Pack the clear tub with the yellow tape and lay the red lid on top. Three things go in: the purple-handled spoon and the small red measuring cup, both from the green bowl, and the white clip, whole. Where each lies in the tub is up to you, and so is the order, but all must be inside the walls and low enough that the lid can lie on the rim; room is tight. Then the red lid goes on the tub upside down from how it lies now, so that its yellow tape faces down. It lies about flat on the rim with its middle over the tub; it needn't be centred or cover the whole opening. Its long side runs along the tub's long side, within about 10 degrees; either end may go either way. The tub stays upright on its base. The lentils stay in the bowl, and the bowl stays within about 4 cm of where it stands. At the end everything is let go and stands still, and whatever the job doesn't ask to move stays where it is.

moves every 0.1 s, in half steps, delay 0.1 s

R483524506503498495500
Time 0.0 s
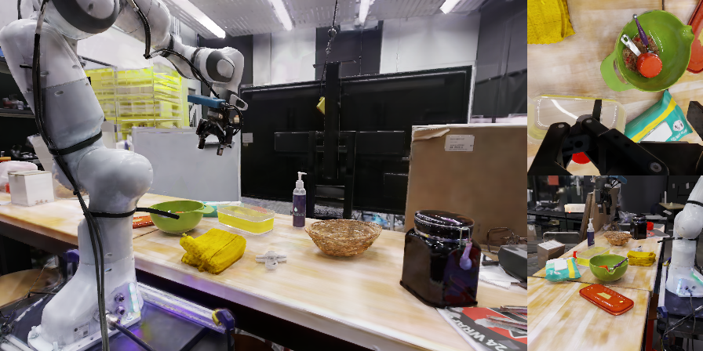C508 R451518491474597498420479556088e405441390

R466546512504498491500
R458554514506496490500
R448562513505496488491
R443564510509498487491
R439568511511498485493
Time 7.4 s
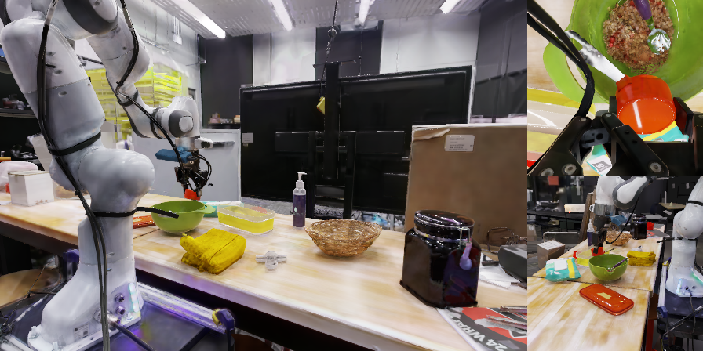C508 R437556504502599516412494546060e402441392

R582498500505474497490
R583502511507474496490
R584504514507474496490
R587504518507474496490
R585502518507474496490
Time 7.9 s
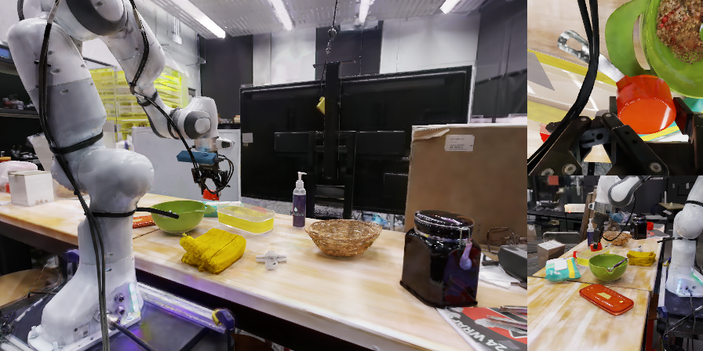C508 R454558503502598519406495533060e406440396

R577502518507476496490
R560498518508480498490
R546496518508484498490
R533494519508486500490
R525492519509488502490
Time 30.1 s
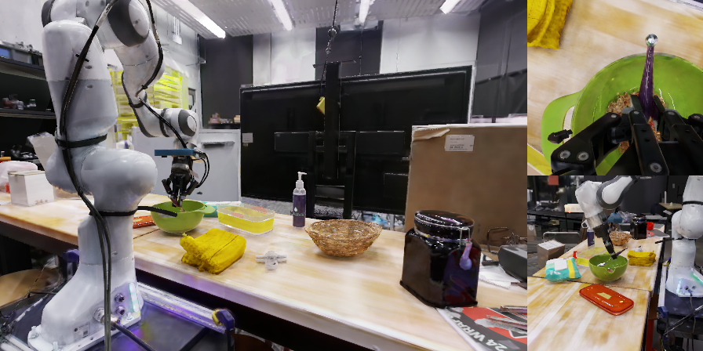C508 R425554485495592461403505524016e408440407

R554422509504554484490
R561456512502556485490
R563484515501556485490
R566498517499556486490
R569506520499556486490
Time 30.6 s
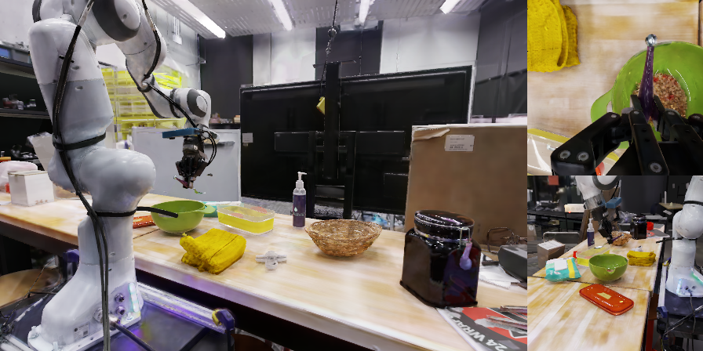C508 R435546487491593465415511552016e408440404

R572512524499558486490
R575514527498558484490
R577516530500556484490
R578516534502556483490
R578516534502556483490
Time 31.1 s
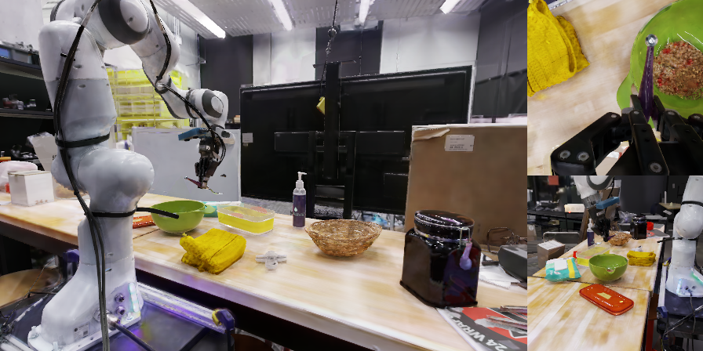C508 R447547490486593467439518577016e411440410

R580516534502556481490
R580516534500556482490
R580516534500556482490
R580516534500556482490
R582516531502556481490
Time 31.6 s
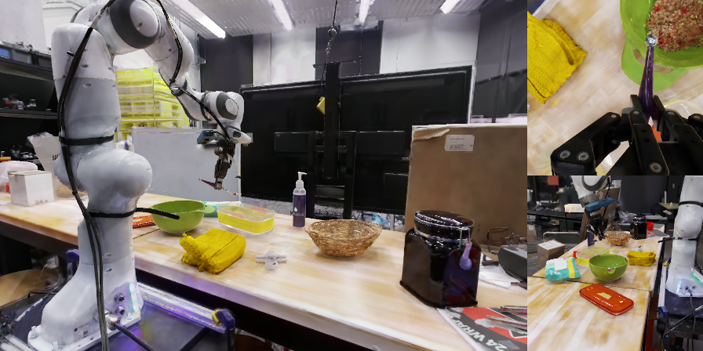C508 R460549494484594472471523593016e416441416

R582516531502556481490
R582516531502556483490
R582516531500556484490
R579526530500556484490
R577534530500556484490
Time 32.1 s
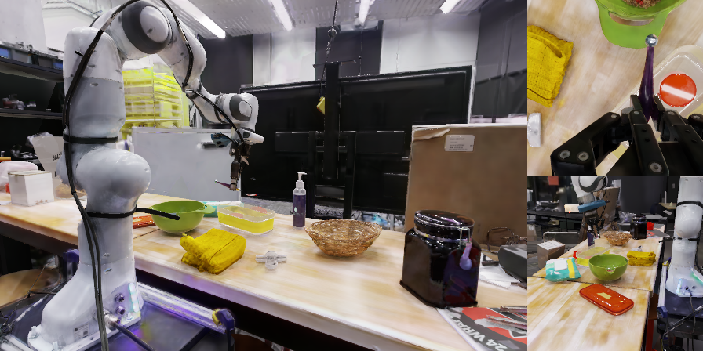C508 R474551498484596476506525597016e421443421

R563558524501548485490
R551580514501542487490
R533576510501530489490
R516582500502520493490
R502582493503512495490
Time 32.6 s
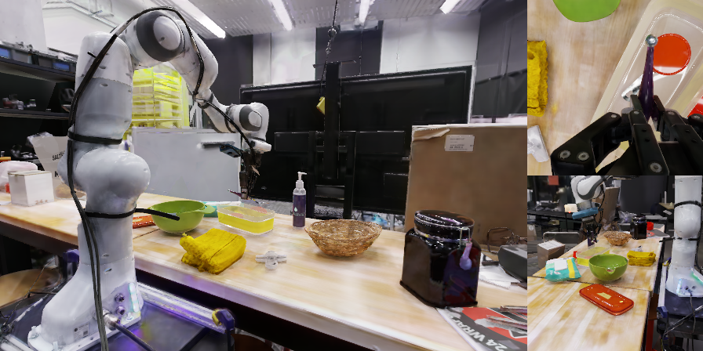C508 R482562500485597479529525592016e426446427

R495578489503508497490
R493560489505506497490
R494550491505504497490
R496542491505504497490
R496538491505504497490
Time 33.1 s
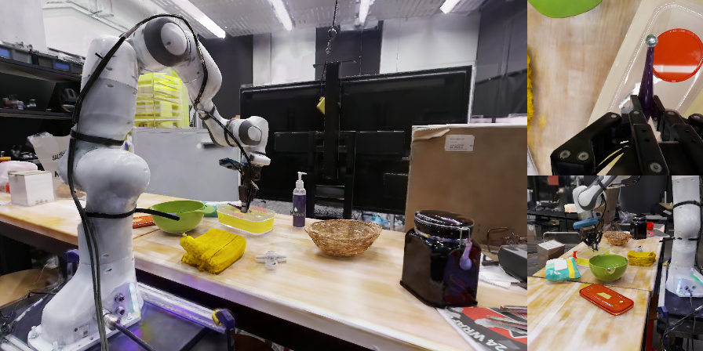C508 R481573499485597479530525592016e428447431

R496534493503504497490
R498532492503504497490
R499528494503504497490
R499528496505504497490
R499524496505504497490
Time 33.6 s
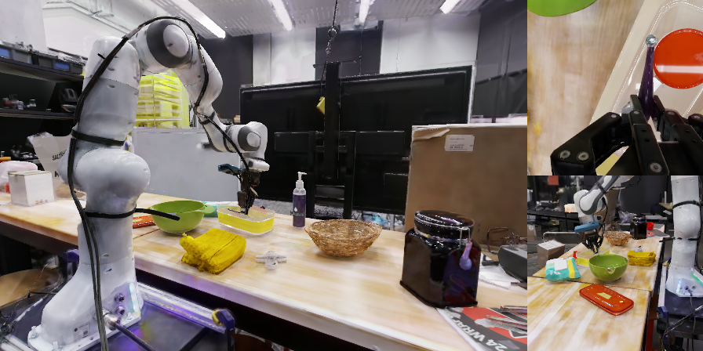C508 R480577498485596479530525592016e429448432

R499522496505504497490
R499520496503504497490
R501514496503504497514
R501512498503504497510
R501508498505504497510
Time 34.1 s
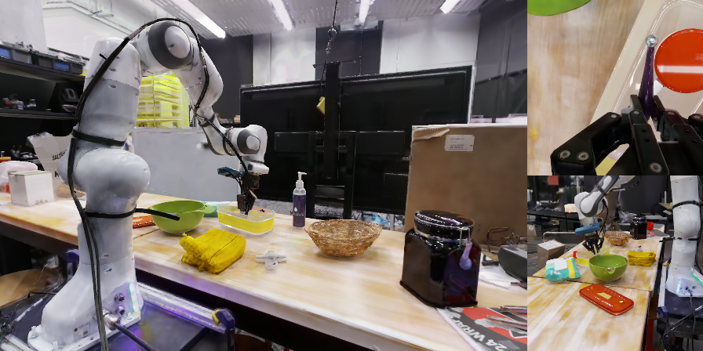C508 R480580497485596479531525592023e429448432

R501508498505504497500
R501508498505504497500
R501508498503504497500
R499506496
hold
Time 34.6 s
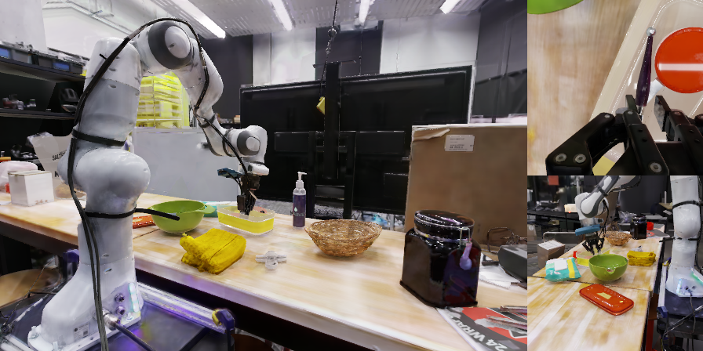C508 R481581497485597480532524592025e429448432

hold
R498496499
R498494499
R498494499
R498494499
R498496499
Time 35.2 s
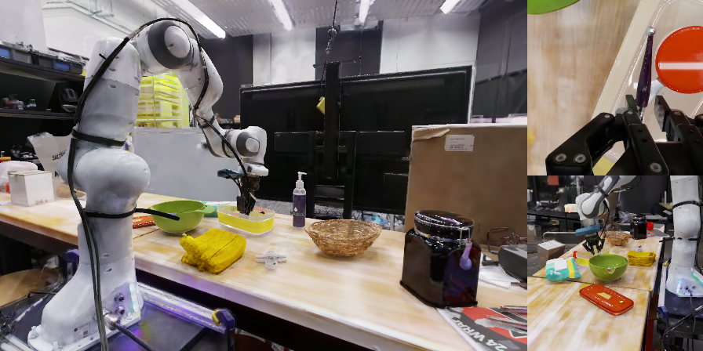C508 R480581497486597481533523592025e429448432

hold
hold
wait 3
R506470507
R509440512
R515402519
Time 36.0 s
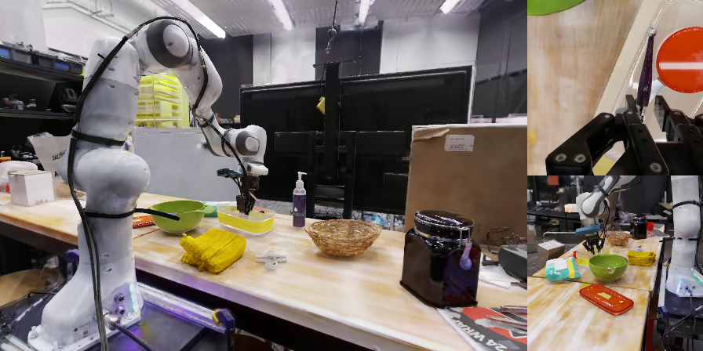C508 R481579497486597481533522592025e428447430

R518374524
R525380494500512498505
R530398462499524494505
R529438427499536494509
R527468407498540492505
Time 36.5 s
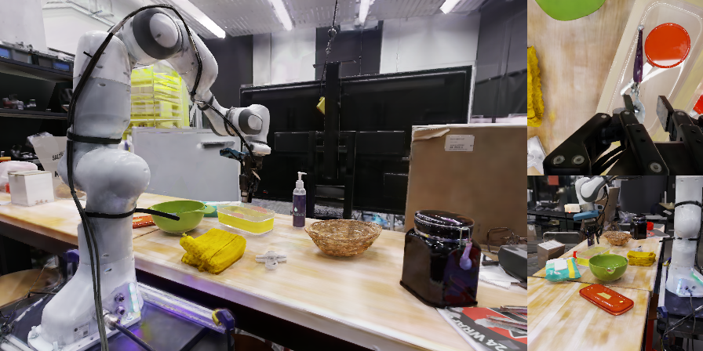C508 R485559497486598485542520589032e424444423

R518490413499534494500
R515500410498534492505
R519502411500536490505
R518502423500530490505
R523500418501532487506
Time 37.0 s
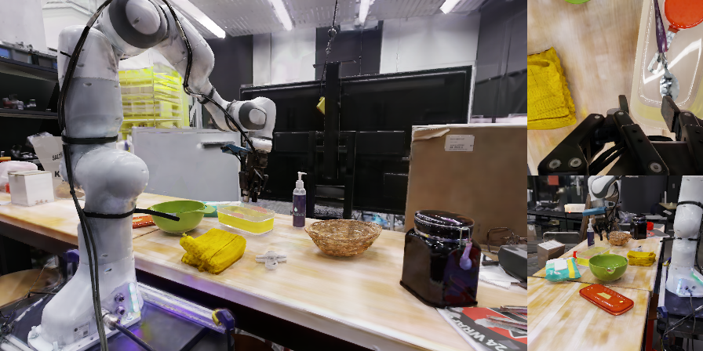C508 R488558481485598488562519576041e420442413

R524498414501534487506
R523498424499530488500
R523498418501532487505
R524496414501536487505
R523498424501532487500
